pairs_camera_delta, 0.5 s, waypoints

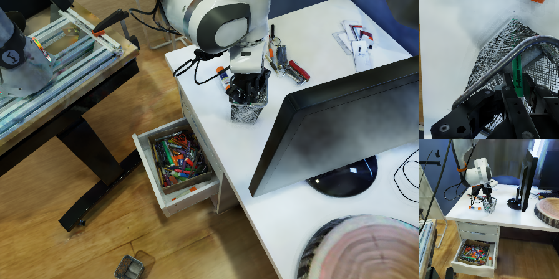R 108 -96 732, 13 61 78, 79 -54 30, 17. Camera 666, 0 -46 -89

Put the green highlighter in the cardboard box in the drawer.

position x=-6 y=-21 z=-37 rotation rx=+0.1 ry=+0.0 rz=+0.0 grip=-17
